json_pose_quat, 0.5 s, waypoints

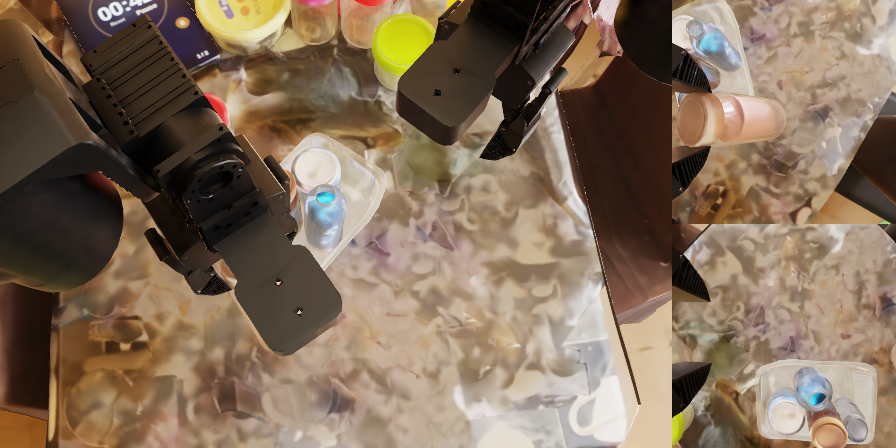R 417 -130 203, -6 6 -100, 71 71 0, 50. L 315 77 203, -4 -3 -100, -47 88 -1, 44. Camera 146 18 746, 33 -4 -94, -11 -99 0
{"right": {"position": [0.417, -0.130, 0.203], "rotation": [0.037, -0.383, -0.923, -0.016], "gripper": 0.050}, "left": {"position": [0.315, 0.077, 0.203], "rotation": [0.021, 0.241, -0.970, 0.010], "gripper": 0.044}}

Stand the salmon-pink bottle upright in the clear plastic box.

{"right": {"position": [0.416, -0.131, 0.203]}, "left": {"position": [0.343, 0.054, 0.233], "rotation": [-0.131, 0.001, -0.991, 0.002], "gripper": 0.000}}
